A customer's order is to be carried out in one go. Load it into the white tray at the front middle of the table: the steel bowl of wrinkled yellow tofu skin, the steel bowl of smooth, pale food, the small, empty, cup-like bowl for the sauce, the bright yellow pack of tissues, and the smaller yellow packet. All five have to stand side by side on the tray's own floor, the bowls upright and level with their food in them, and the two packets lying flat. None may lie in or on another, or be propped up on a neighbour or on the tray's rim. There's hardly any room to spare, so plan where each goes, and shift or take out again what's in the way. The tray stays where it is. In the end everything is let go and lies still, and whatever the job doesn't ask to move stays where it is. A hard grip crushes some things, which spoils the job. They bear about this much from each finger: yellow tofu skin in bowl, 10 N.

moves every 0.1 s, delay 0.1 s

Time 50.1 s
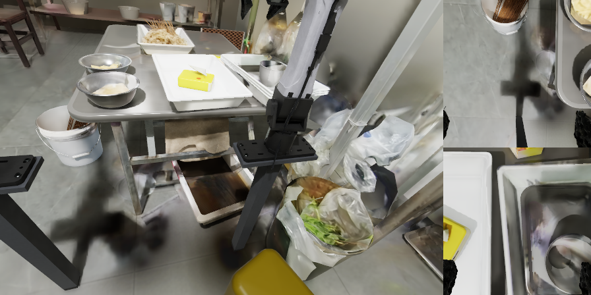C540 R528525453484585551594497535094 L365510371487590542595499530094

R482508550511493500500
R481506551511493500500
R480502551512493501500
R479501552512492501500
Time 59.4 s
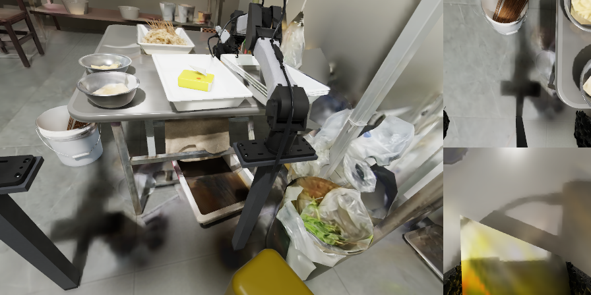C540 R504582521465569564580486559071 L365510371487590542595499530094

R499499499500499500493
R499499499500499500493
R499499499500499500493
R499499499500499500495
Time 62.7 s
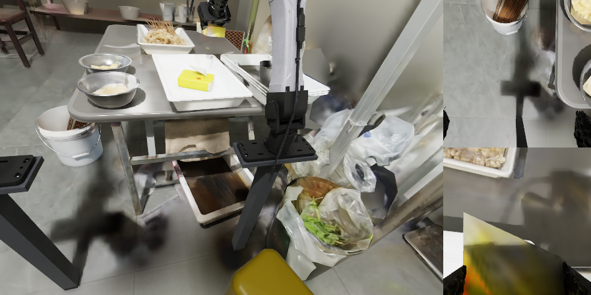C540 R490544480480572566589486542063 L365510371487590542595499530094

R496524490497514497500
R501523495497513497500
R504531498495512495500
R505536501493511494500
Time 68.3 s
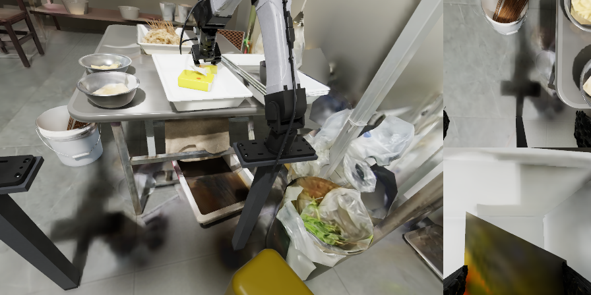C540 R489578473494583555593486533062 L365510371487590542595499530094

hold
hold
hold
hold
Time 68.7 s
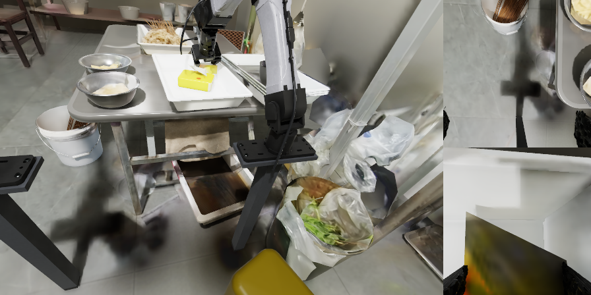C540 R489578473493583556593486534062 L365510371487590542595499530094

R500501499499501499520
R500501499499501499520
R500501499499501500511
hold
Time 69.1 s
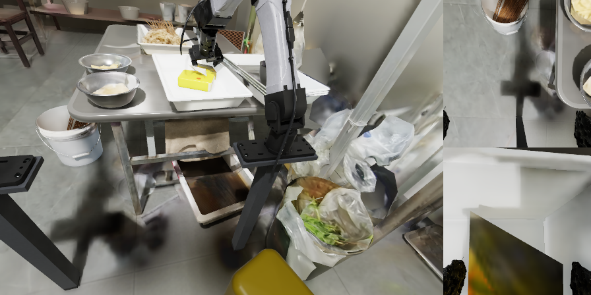C540 R489578473493583555593486534081 L365510371487590542595499530094

hold
hold
hold
hold
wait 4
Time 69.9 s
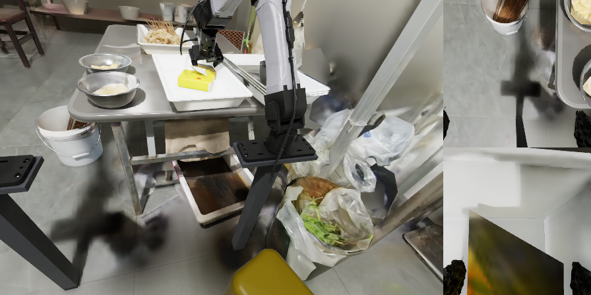C540 R489579473493583555593486534081 L365510371487590542595499530094

hold
hold
R497477505505500502500
R494454511510500505500
R493442510511500505500
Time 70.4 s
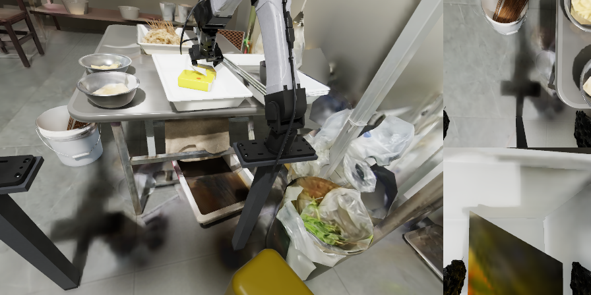C540 R489578473493583555593486533081 L365510371487590542595499530094

R494433508510500505500
R494431503508493504500
R496436498506487503500
R496449487502480501500
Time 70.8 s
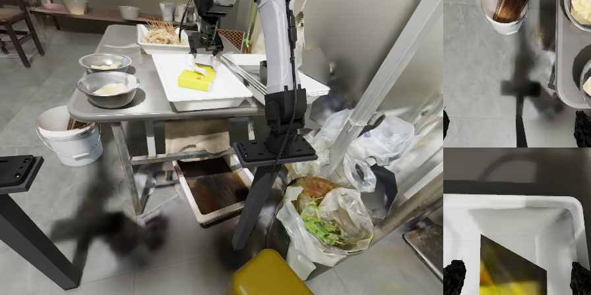C540 R487568476490580559594487532081 L365510371487590542595499530094

R497460480500475499500
R498469475499472498500
R498473471499471498500
R497480467499469498500
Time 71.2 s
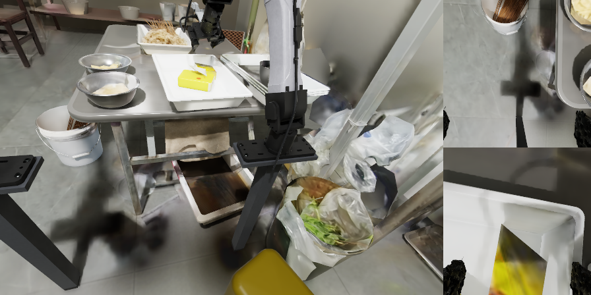C540 R485558471478581554585489552081 L365510371487590542595499530094

R497488463498469497500
R498496461497469497500
R499498461497469497500
R499499460497468497500
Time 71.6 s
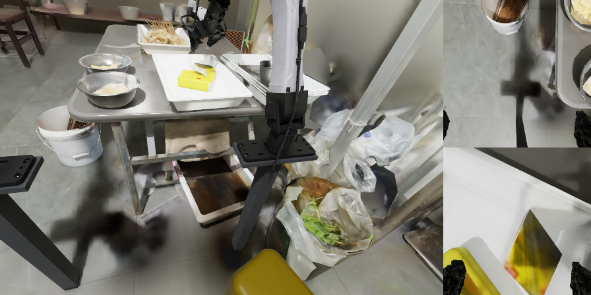C540 R484558463467584542568490573081 L365510371487590542595499530094

R500498461498468497500
R500500461498468497500
R500503460497469497500
R501507461496470498500
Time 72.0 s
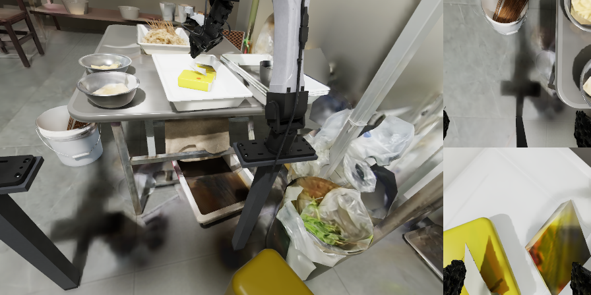C540 R483561454461588528545492589081 L365510371487590542595499530094

R501509464496473498500
R502509468496477498500
R502511473496482499500
R502513477495486499500
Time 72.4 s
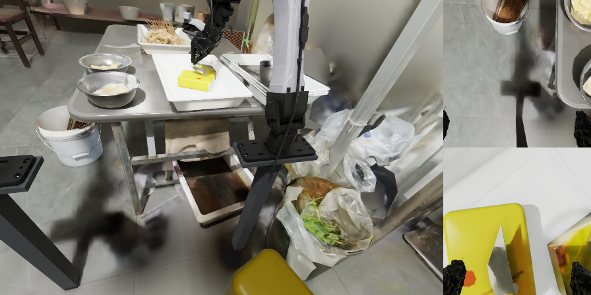C540 R483563447459590516525494597081 L365510371487590542595499530094

R502515480495489499500
R502516482494491499500
R502519482494492498500
R502520482493492498500
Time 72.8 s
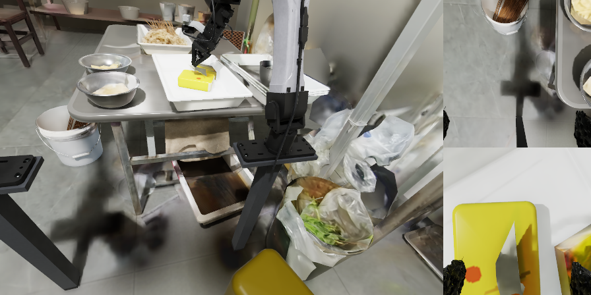C540 R483565445458590513517494598081 L365510371487590542595499530094

R502518483493493499500
R503516483494493499500
R502512485495494500500
R501509485496495500500
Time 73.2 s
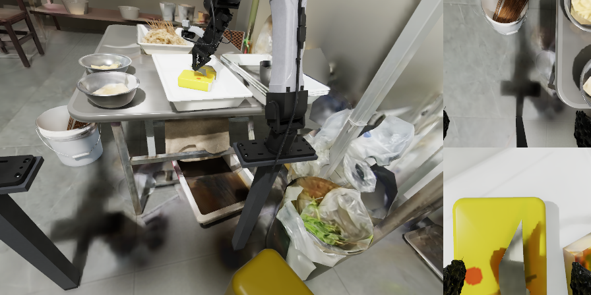C540 R483568444460591509514496599081 L365510371487590542595499530094

R501509486495496500500
R502509486495496500500
R502509486495496500500
R502508486496496500500
R502508487496497500500
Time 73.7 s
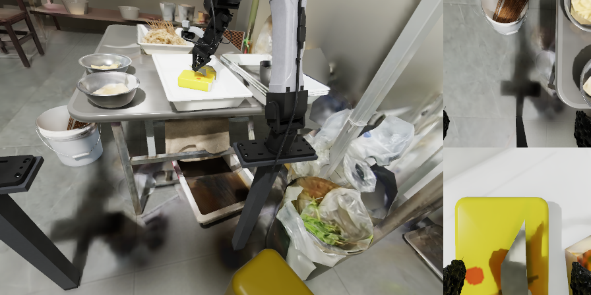C540 R483568444459591508513497599081 L365510371487590542595499530094

R502505491497498500500
R500501496
hold
hold
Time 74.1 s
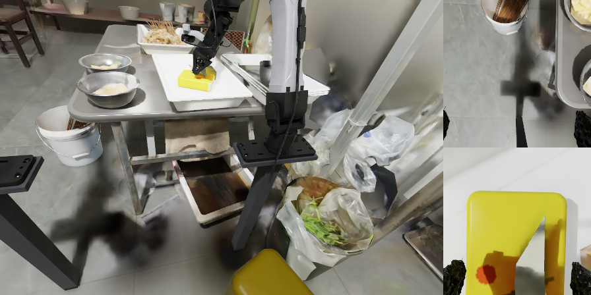C540 R484570441459591504510500599081 L365510371487590542595499530094

hold
hold
R500501500500500500514
R500504500500500500514
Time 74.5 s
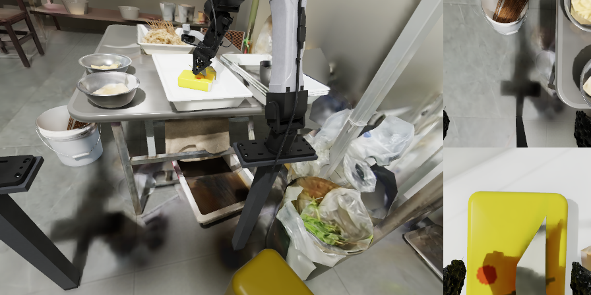C540 R484570441459591504510500599084 L365510371487590542595499530094

R500505500500501500508
R500506500
R498509502
R497511504
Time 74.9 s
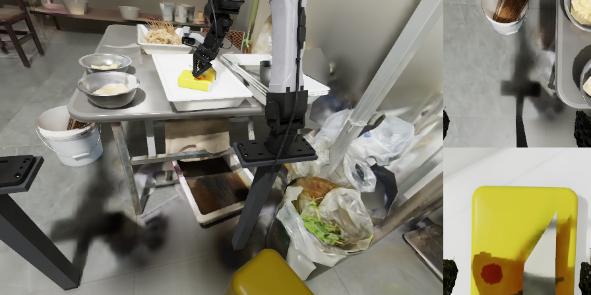C540 R485572439460592502510503599094 L365510371487590542595499530094

R496511507
R495511509
R495511509503501501500
R495512509502501501500
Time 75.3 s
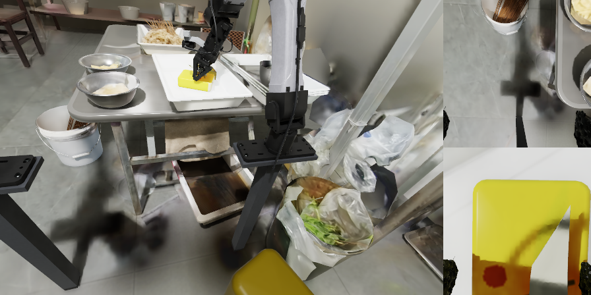C540 R485574438461592501510503599094 L365510371487590542595499530094

R495514508
R495515507
R496514506
R497514505
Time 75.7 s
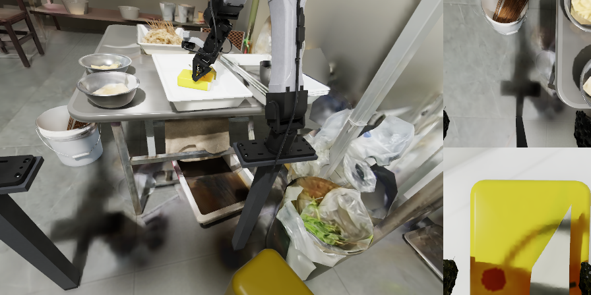C540 R484575440459591502510502599094 L365510371487590542595499530094

R498513503
R499513503
R499513502
R499513502
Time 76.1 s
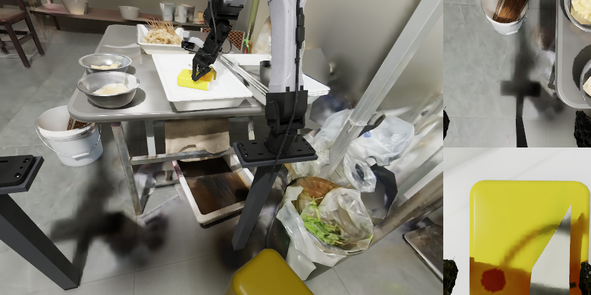C540 R484575440459591503510501599094 L365510371487590542595499530094

R500513501
R501512499
R502509497
R502507497498502498500
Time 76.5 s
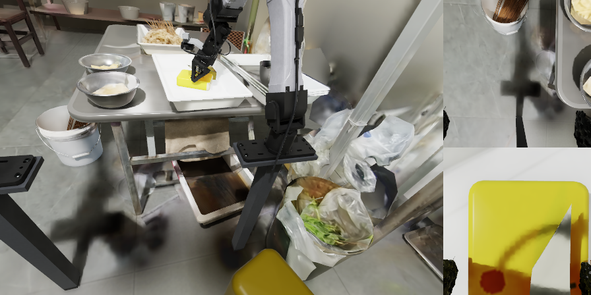C540 R483577441458591504510500600094 L365510371487590542595499530094

R502507496498502498500
R502506496498501498500
R503506496498501498500
R503506496498501498500
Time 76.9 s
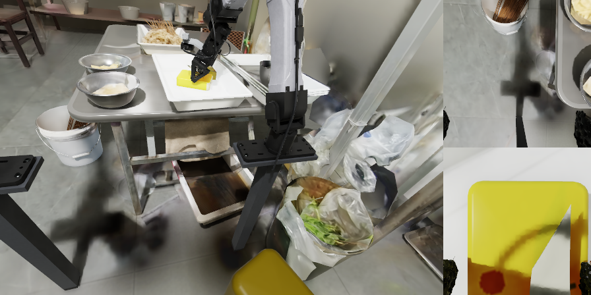C540 R483577442458590505510500599094 L365510371487590542595499530094

R503506496498501498500
R503506496498501498500
R503506495498501498500
R503505495497501498500
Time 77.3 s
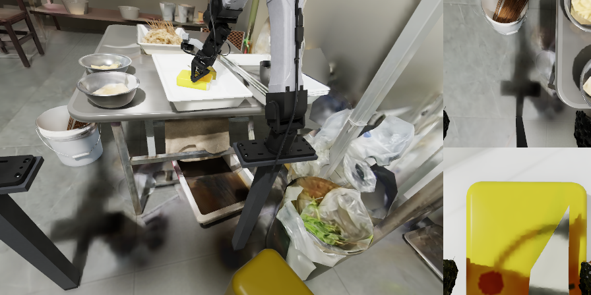C540 R483577442457590505510499599094 L365510371487590542595499530094

R503504495497501497500
R504504494497501497500
R503500494497500498500
R500489500
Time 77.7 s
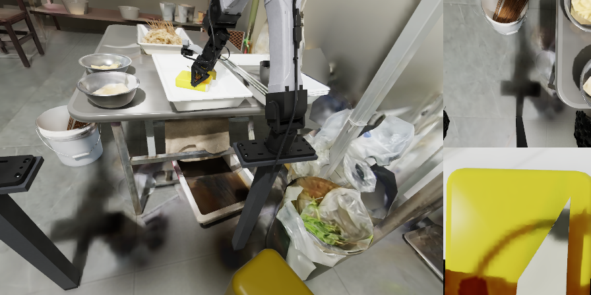C540 R484582440460592502511503599094 L365510371487590542595499530094

R498485505504500501500
R497485506504500502500
R497485507504500502500
R497485507504500502500
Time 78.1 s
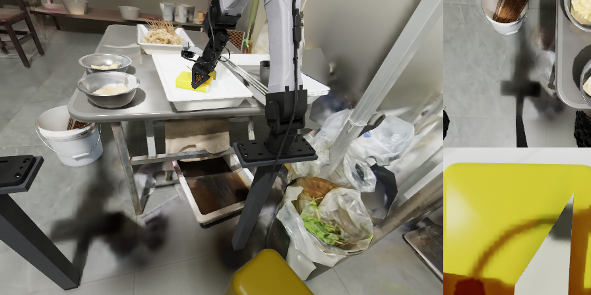C540 R484583439461592500512505599094 L365510371487590542595499530094

R497485507505500502500
R496485508505500502500
R496487509505499503500
R496491508504499502500
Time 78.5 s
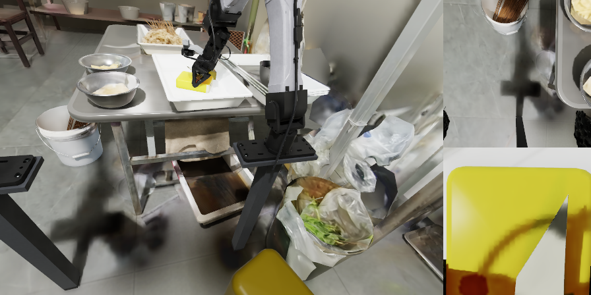C540 R484580439461592502512503599094 L365510371487590542595499530094

R497498504
R499502502
R499503501
R500503500
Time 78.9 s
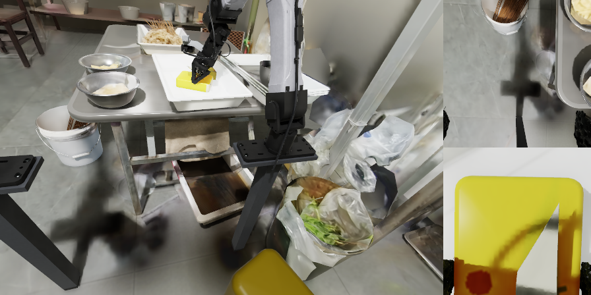C540 R484578440460592503512501599094 L365510371487590542595499530094

R498503500
R497504500
R497504500
R496505501
R497504501
R497504501
R497504501
R497505501
R498504502
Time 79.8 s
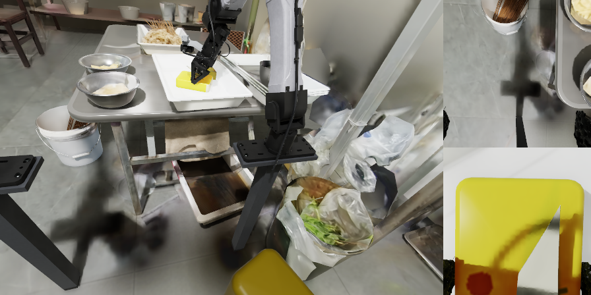C540 R483578440460592503511501599094 L365510371487590542595499530094

R498504502
R499504502
R500505501
R500505501
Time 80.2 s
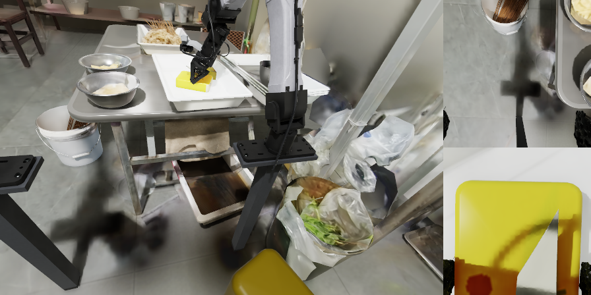C540 R483578440460591504511501599094 L365510371487590542595499530094

R500505501
R500504500
R501502500
hold
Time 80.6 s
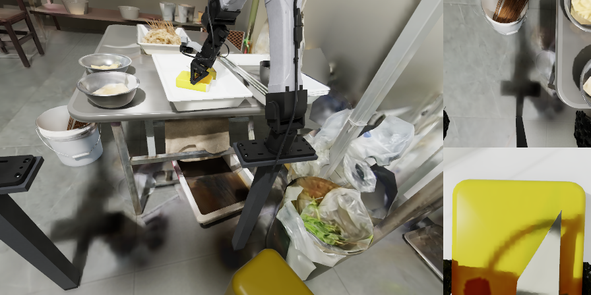C540 R482579441460591503511501599094 L365510371487590542595499530094

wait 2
R500500500500501500495
R501500500500501500495
R501500500500501500493
R500500500500501500493
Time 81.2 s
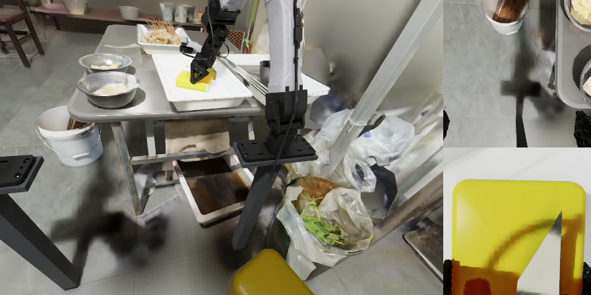C540 R482579441460591503511501599090 L365510371487590542595499530094

R501500500500501500493
R501500500499501500493
R501500499499501500493
R501500499500501500493
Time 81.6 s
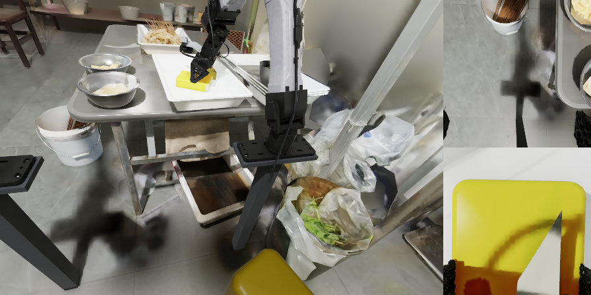C540 R482579441460591504511501599085 L365510371487590542595499530094

R501500499500500500495
R501501499500500500506
R498480505505500502500
R495461512510500504500
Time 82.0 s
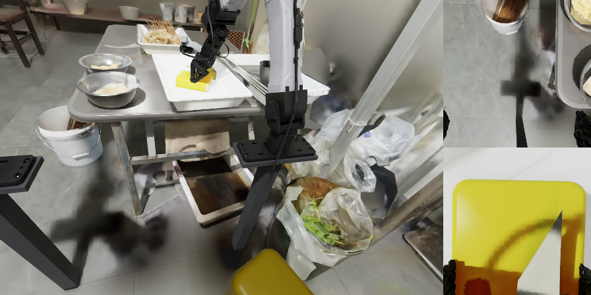C540 R482579441460591504512501599085 L365510371487590542595499530094

R496452511509504503500
R497444509508508502500
R502445505506515499500
R508453497502520496500
R515462491498523494500
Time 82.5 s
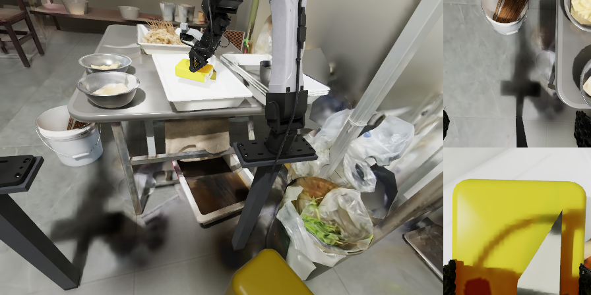C540 R482569444459590514520495598085 L365510371487590542595499530094

R519467490496526493500
R522468490496527492500
R523467490496527492500
R524469489496527493500
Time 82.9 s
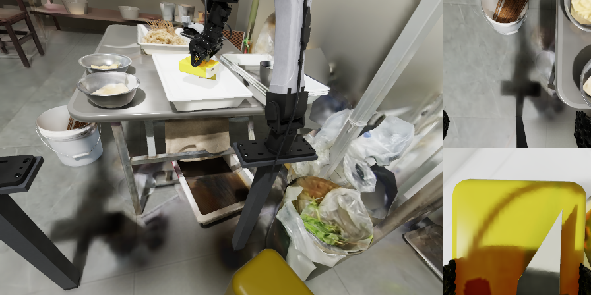C540 R486564442470594517543498590085 L365510371487590542595499530094

R526471489496526493500
R522483489496520494500
R517491490496513494500
R512496492497508495500
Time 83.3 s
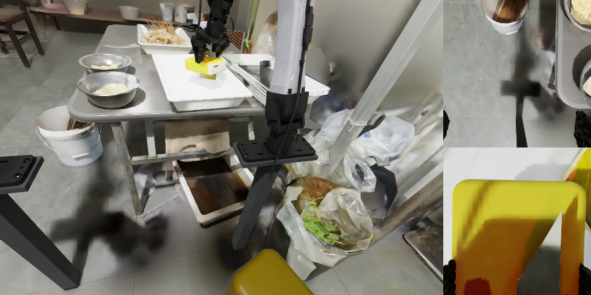C540 R491562439479596516561500579085 L365510371487590542595499530094

R510498493497505496500
R509500493497503496500
R509503493496502496500
R509505492496502495500
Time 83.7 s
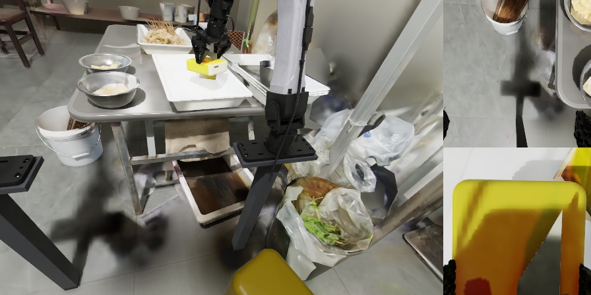C540 R492562439481597516565501576085 L365510371487590542595499530094

R509508492496502495500
R509510492495502495500
R509510492495501495500
R509509491495501495500
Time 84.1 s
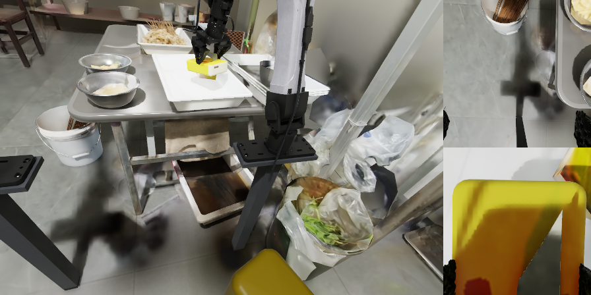C540 R493562439482597515566501575085 L365510371487590542595499530094

R509506492496501495500
R509505492496501495500
R509505492496501495500
R508505492496500496500
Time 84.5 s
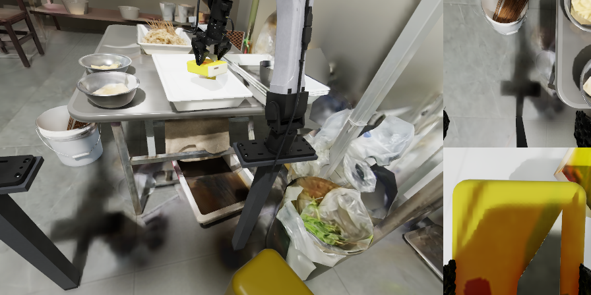C540 R493563439482597514566501575085 L365510371487590542595499530094

R507504494497500496500
R505503496498500498500
R503502497
R502501499
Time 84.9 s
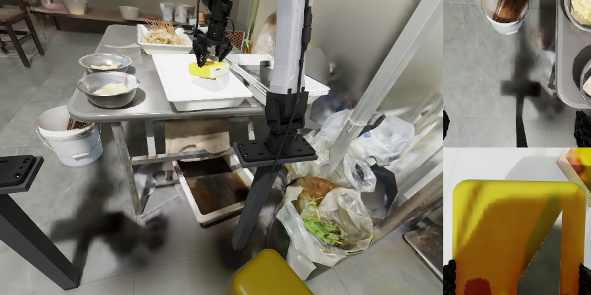C540 R494564437485598512567501574085 L365510371487590542595499530094

hold
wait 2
R500509499
R501515499500498500500
R500518501
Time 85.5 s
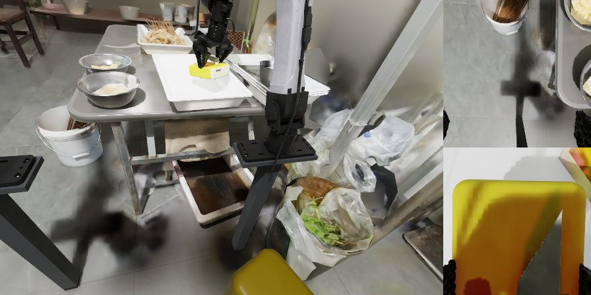C540 R495566435487599510567502574085 L365510371487590542595499530094

R497511506503498502500
R494508510505498503500
R494506511505498503500
R494507511505498503500
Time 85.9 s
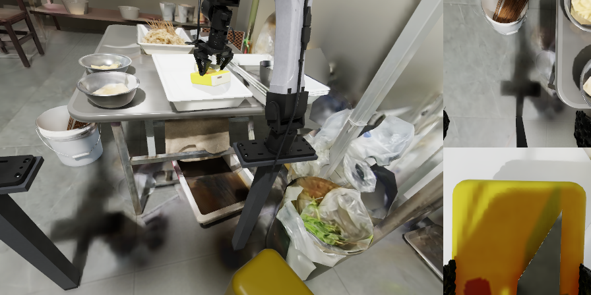C540 R497571433488599507567503574085 L365510371487590542595499530094

R494506511505498503500
R494507510505498503500
R494507510504498503500
R494506510504498503500
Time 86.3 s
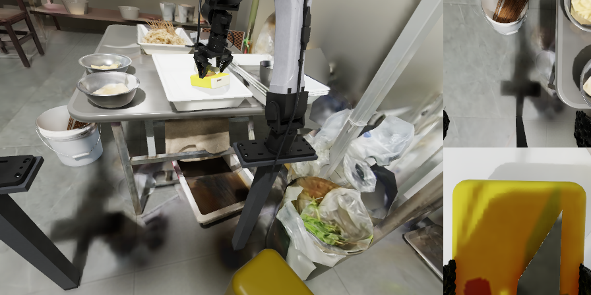C540 R497573434488599508567502574085 L365510371487590542595499530094

R494505510504498503500
R495503509504498502500
R495500509504498502500
R495500509504498502500
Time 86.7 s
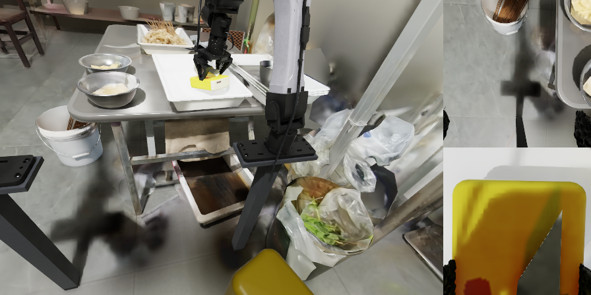C540 R496575434488599508567502575085 L365510371487590542595499530094

R495499509504498503500
R495499509504498503500
R496500507504499502500
R497500505
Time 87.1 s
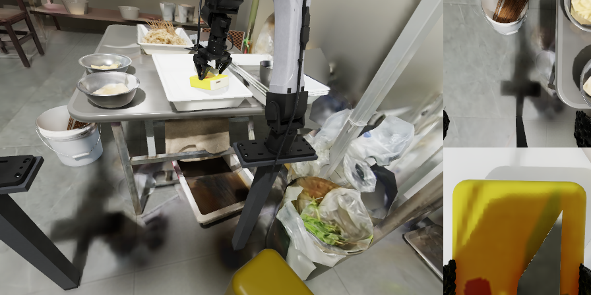C540 R496575435487599509566502575085 L365510371487590542595499530094

R498500503
R498499502
hold
hold
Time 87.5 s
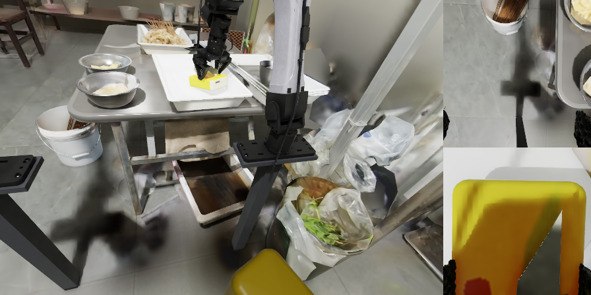C540 R495575436486598512566501575085 L365510371487590542595499530094

hold
hold
R500499499499500500514
R500499499499500500510
R500499499499500500507
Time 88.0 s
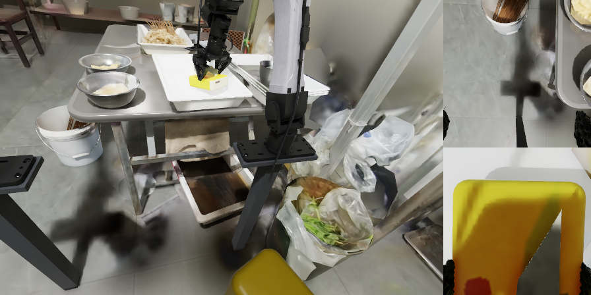C540 R495575436486598512566501575091 L365510371487590542595499530094

hold
hold
hold
hold
